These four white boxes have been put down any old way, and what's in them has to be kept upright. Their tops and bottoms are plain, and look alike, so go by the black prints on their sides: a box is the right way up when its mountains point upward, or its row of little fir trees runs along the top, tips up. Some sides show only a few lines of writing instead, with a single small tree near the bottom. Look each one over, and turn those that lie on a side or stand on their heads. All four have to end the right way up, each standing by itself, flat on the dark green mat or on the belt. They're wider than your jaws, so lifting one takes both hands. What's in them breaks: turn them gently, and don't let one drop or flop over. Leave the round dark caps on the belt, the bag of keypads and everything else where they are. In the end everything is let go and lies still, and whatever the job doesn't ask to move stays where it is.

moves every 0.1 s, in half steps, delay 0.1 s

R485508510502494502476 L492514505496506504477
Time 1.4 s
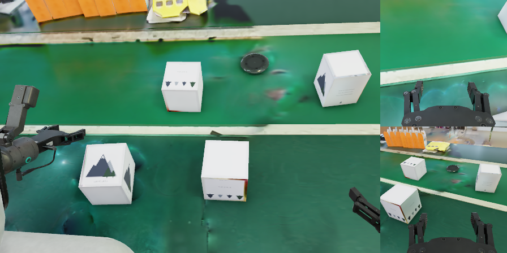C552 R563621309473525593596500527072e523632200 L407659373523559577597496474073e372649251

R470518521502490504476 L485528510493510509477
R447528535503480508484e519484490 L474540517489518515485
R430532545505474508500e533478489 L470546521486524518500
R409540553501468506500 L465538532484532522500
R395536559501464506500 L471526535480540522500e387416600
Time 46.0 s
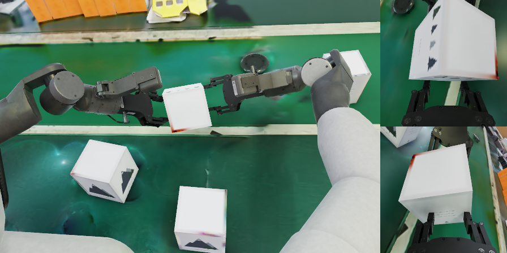C552 R498649385411542518485436575049e550604297 L470652379563568537517535408050e359608314

R483498470476494496500 L515476472479502494500
R483498470475496494500 L516476474477502494500e513502507
R483500468475498490500e516472498 L516478474475502494500
R484500465473500489500e520466496 L516480474473504495500
R486506463473500487500 L516482474473506495500
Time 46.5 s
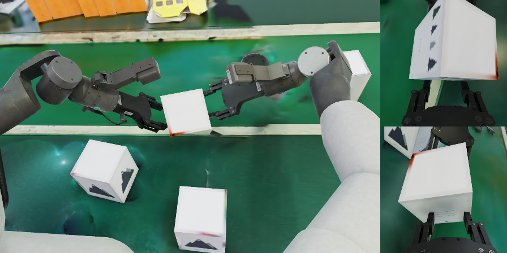C552 R497650379414550509483456588049e552600297 L470652372563574521518512402050e361608315

R486504463475502486500 L514482477473506495500
R485504469481500490500 L514484482481506496500
R485504469483500490500 L515486486484508498500
R486506465478504484500e514466497 L514490482478508496500
R487504469483502488500e510464499 L515488486483506496500
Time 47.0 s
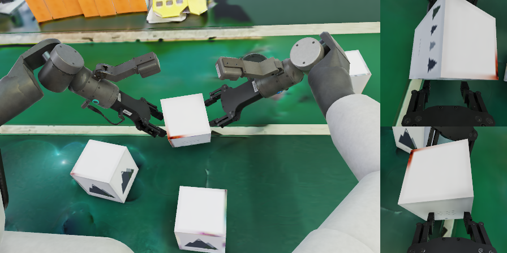C552 R498651373421562503486477596049e556595295 L470653367564577500514489402050e364606317

R489506471483500488500 L513490489485508495500
R489508469481502486500 L513492487483510496500
R489506469482502486500 L515492486483510496500
R489504471485502487500 L517492488486508497500
R489504473487500489500 L517492490488508497500
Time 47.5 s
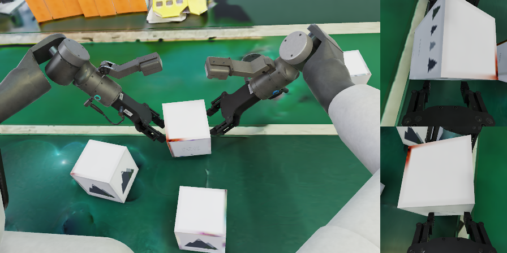C552 R499653368431572497490495599049e559589294 L470654363564575484508472404050e368603320

R489502473487500491500e499472506 L517492490489508495500
R487502475487500493500e499470506 L515492492489506495500
R488502479491498495500 L514490495494506497500
R486502481491498495500 L514490497496506496500e513480511
R484502481491498495500 L514490495496504496500e513480511
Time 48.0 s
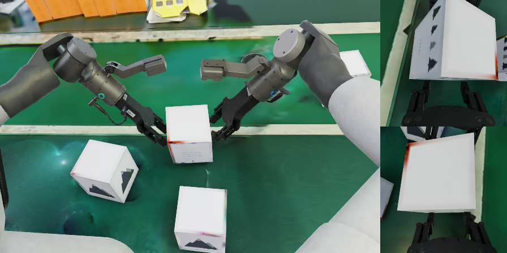C552 R500655364437577493495505600049e559584294 L471655360564572473504462408050e373602322

R484500481492496497500 L514492495496504498500
R484500481494496497500e495478509 L514492495496506496500
R484498483494498497500e493474509 L514492497496506496500
R484500483494498497500 L514490497496504496500
R482500484494498499500 L514490497496504496500
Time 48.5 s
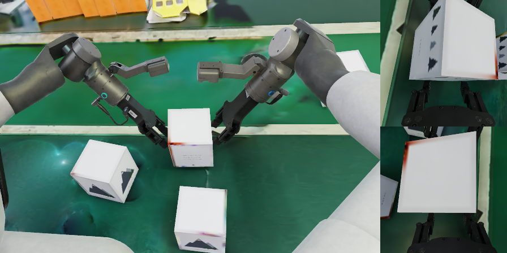C552 R501656362442581490498511599049e558580295 L472656359563570467501456410050e376600324

R480498484494496499500 L514490495496504496500
R482498486494496499500 L514492497e513480509
R482498484494496499500e491478509 L514492495498504496500e513476509
R482498484494496501500e489476511 L512490497498506498500
R482498484494496499500 L514490497496504498500
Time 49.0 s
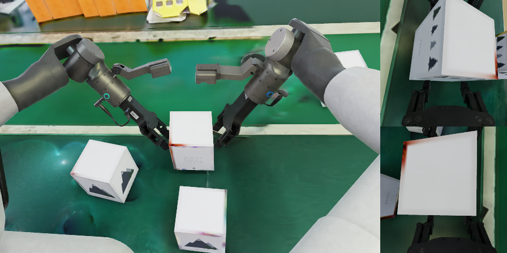C552 R502657360445582487500516599049e558578296 L473657358563568462499452412050e378598325

R482498486494498499500 L514490497496504496500
R482496486494498499500 L514492495496504496500
R481496488 L514490497
R481494490498496502500 L512488497
R479494490498494504500e493488507 L510488499e502486504
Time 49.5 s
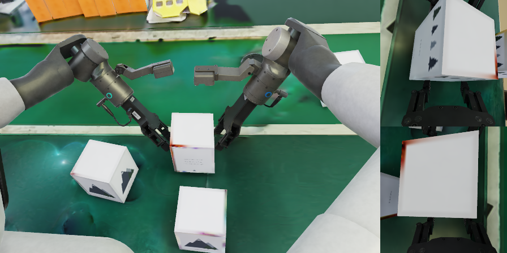C552 R503658359448584485502519598049e557576297 L473658357562567459498449414050e381597326

R479494490498494504500e493488507 L510488499e502486504
R479494492498496504500 L510488501
R479494494499496506500 L512488501
R479494492499496506500 L512488499
R481494492498496504500 L512488499
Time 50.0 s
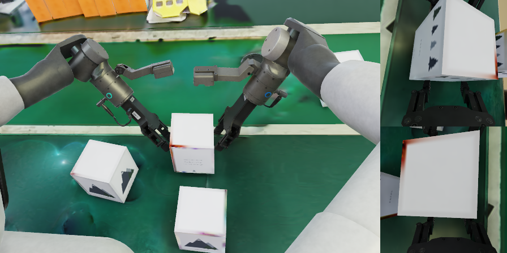C552 R503658359448584485502519598049e556575297 L473658357562567459498449414050e381596326

R481492492 L512486499
R479492492498496504500 L512486499
R479494492498496504500 L512488499
R479494492498496504500 L512488499
R479494492498496504500 L512488499
R479496492498496504500 L512490499
R479500492498496504500 L512494499
R479502492498494504500 L512496497
R479504490499494506500 L512498497
R479500490499496506500 L512496497
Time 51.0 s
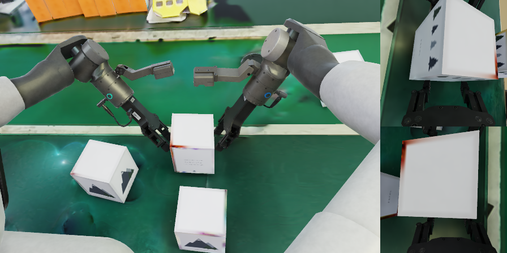C552 R503659359448584485502519598049e556575298 L473659357562567459498449414050e382596326

R481500492498496504500e491486507 L512496497e506486503
R481500492498496504500e489484509 L512496499e507484505
R479500494 L508496501
R481500494498496504500 L510496501
R479498494498496504500 L512492499
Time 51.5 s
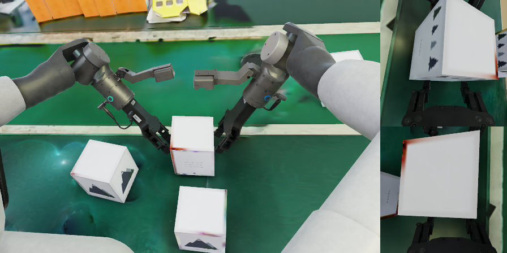C552 R503660358448584484502520598049e555574298 L473661357562567458497449414050e382595326

R479500492498496504500 L512494499
R479502492499496506500 L512496499
R479504492499496506500e489490509 L512498499
R479504492498496504500e489488509 L512498499
R481498492 L512496497e511486505
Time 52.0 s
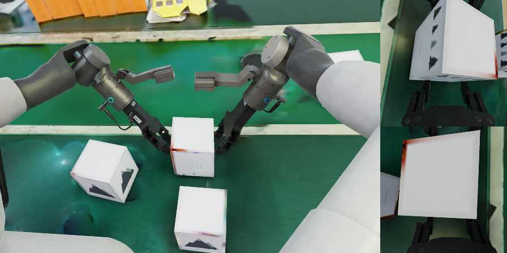C552 R503662358448584484502520598049e554573299 L473662357561567459498449414050e383595326

R481496494498496504500 L512494497e509484505
R479498494499496506500 L510494499
R479500494499496506500 L512494499
R479500494 L512494499
R500500500500500500500 L500500500500500500500
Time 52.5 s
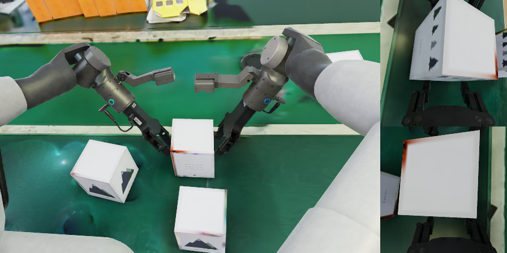C552 R502663358448584484501520598049e553573300 L473663357561567459497449414050e383594327

hold
L500498500
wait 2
R498502500 L502500500
R498504500 L502502500
R500506500 L498502500
R502506500 L496502500
R514504499 L486500501
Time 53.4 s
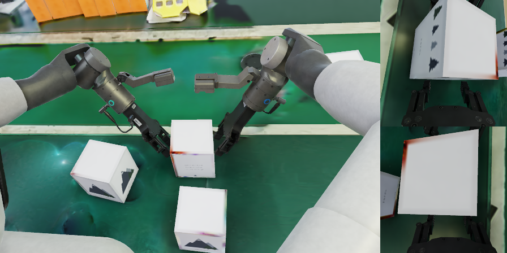C552 R502663358448584484501520598049e553573300 L473664357561567459497449414050e383594326

R524500498 L478498500
R536494500 L468484501
R540490502 L466470501
R528482503 L476434502e470452501
R516478502 L490404501e474438503
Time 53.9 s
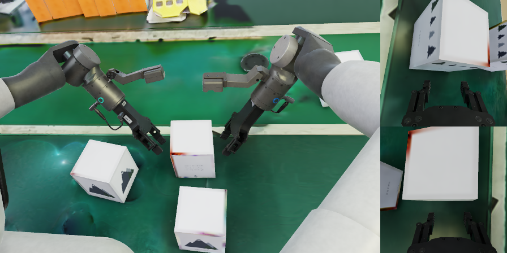C552 R507662358447583483500520598049e555573299 L467659357562567458497449414050e378591326

R508478503 L496410502
R506484501 L496430500
R506492501 L498462500
R506496501 L498484502
R508498503
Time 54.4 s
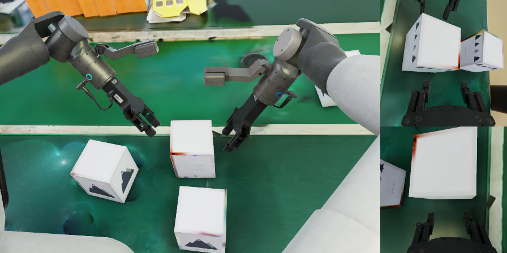C552 R508658358447583483500520598049e555571298 L467643357562567459497450414050e374582326

R508500503
R506500503
R506500501
R506500501
hold
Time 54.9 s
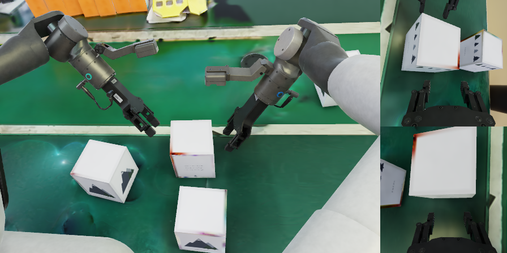C552 R508658358448583483501520598049e556571298 L467643357562567459497449414050e374582326

hold
hold
hold
hold
hold
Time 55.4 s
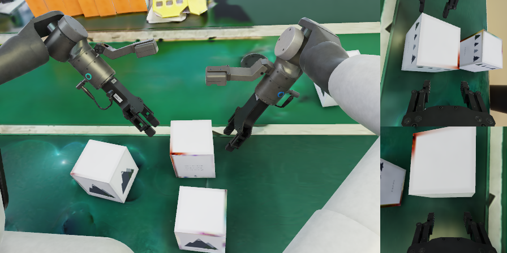C552 R509658358448584483501520598049e556571298 L467643357562567459497449414050e374582326

hold
hold
hold
hold
hold
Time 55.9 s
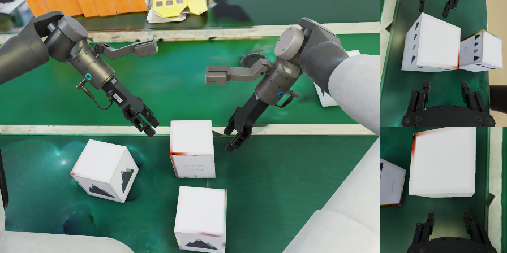C552 R509658358448584483501520598049e556571297 L467643357562567459497449414050e374582326

hold
hold
hold
hold
hold
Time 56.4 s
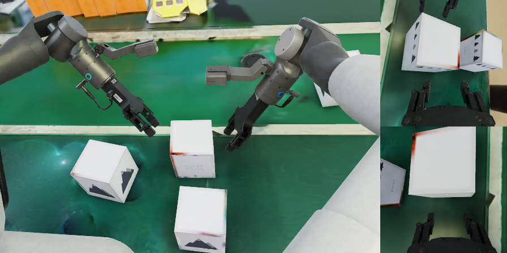C552 R509658358448584483501520598049e556571297 L467643357562567459497449414050e374582326

done
